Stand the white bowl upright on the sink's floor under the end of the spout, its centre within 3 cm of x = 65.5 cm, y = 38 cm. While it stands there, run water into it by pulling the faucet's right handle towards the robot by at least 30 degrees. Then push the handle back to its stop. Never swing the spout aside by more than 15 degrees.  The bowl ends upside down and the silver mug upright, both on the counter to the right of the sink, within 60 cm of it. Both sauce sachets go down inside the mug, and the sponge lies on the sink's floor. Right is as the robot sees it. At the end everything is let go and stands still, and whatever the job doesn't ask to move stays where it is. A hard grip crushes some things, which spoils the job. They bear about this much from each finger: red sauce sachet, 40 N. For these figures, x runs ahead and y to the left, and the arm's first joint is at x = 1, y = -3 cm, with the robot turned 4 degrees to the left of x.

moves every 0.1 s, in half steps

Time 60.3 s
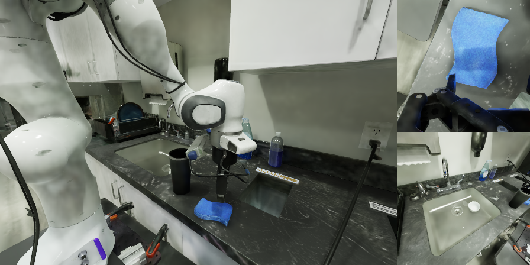C516 R516587361498600500523500597088e426449339

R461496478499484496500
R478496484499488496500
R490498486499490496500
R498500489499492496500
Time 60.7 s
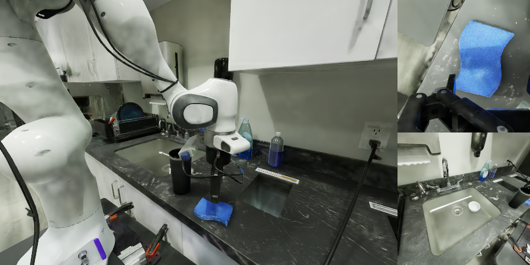C516 R511586360498600501519500598088e421448336

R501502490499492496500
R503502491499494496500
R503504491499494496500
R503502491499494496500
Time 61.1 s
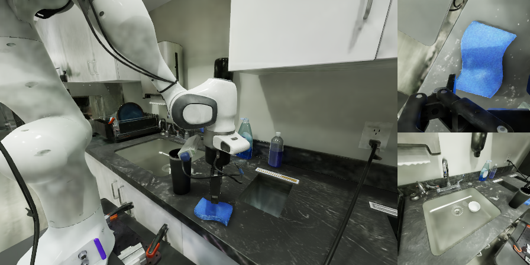C516 R510586359498600501518500598088e421448336

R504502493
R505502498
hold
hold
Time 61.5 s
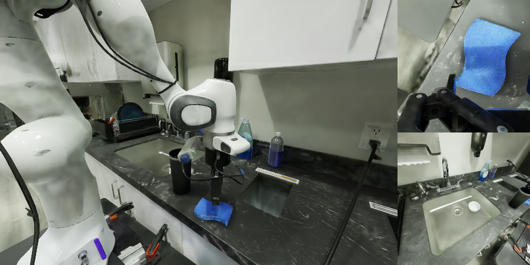C516 R511586358500600500516500599088e420448336

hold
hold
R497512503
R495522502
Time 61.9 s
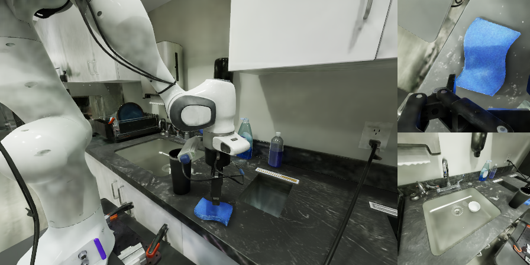C516 R511586358501600501516499599088e421448336

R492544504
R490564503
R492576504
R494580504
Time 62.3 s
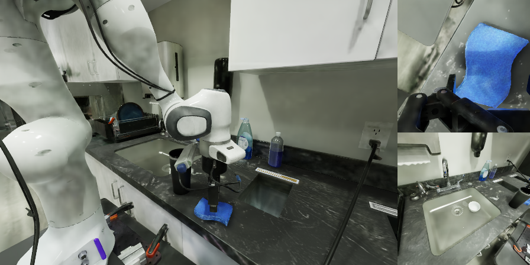C516 R509593358502600500515499599088e425449338

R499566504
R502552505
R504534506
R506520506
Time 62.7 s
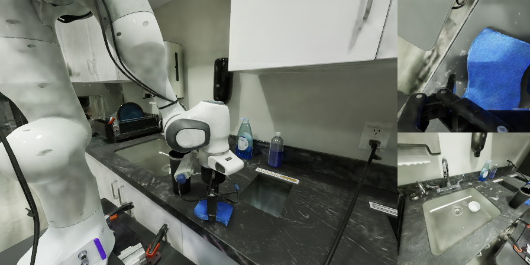C516 R508600358501600500515500599088e431450340

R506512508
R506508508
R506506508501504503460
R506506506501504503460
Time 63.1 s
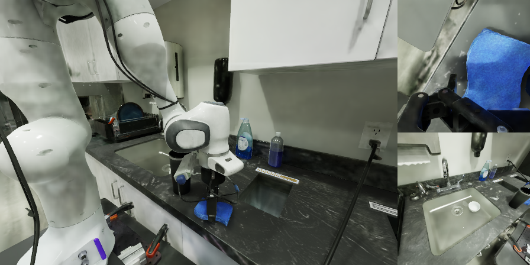C516 R508600358501600500515500599081e432450341

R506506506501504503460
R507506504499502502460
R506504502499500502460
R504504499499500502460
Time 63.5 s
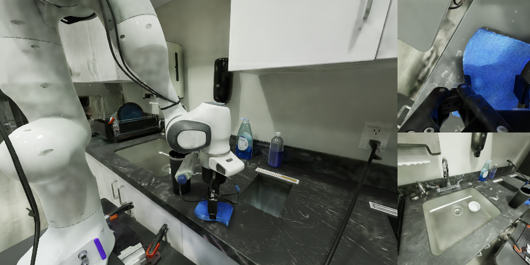C516 R509601359501600500516499599055e433450341

R502504501499500502460
R500502500499500502460
R498500499499500502460
hold
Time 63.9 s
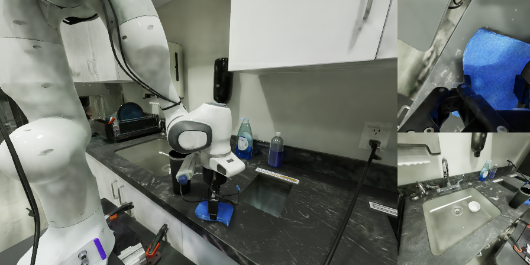C516 R509601359500600500516500599055e433450342

hold
hold
hold
hold
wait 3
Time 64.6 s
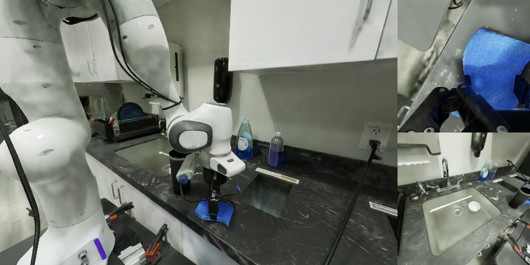C516 R509601359500600500516500599055e434450342

R497488501
R499476504
R502456526501494498490
R505438546501488496490
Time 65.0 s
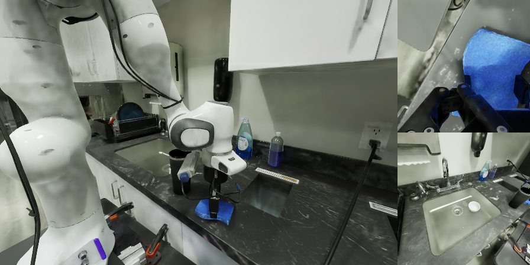C516 R510599360499600500515500599055e433450342

R511426586504478493490
R514420615505470491490
R514430644506464489490
R516442662508460490490
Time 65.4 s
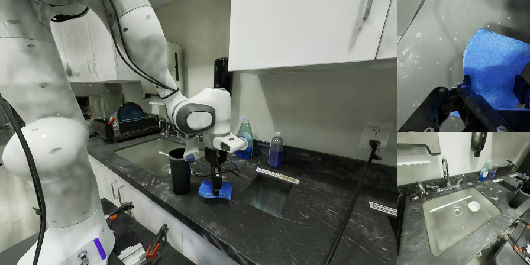C516 R512590377502600502500498600055e429449342

R512456669507458492490
R507464671507458492490
R495474669504460493490
R483480667504462495490
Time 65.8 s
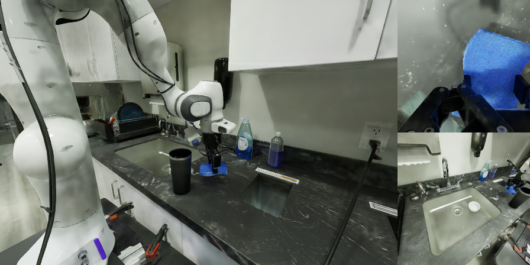C516 R512585403506600507479495598055e429450347

R463484663504466495490
R447486660503470497490
R427490651501472496490
R413494643499476496490
